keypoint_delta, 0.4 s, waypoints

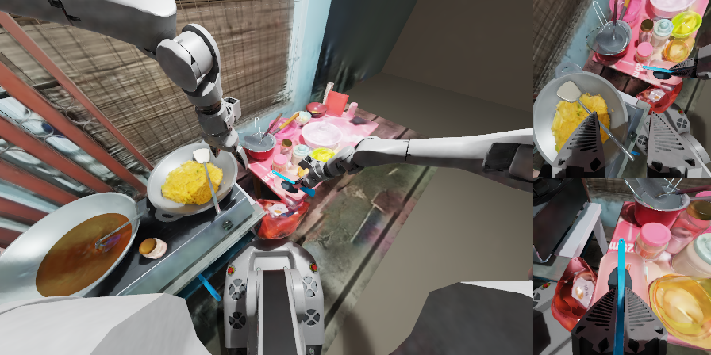R 148 667 454, -39 87 29, 60 0 80, 15. L -138 408 387, -3 98 20, 91 11 -40, 114. Base. Head 0 54. Camera 619, -1 80 60, 100 1 0

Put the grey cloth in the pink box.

R498501500489500483513500515 L500500500504500499496500502 B500500500
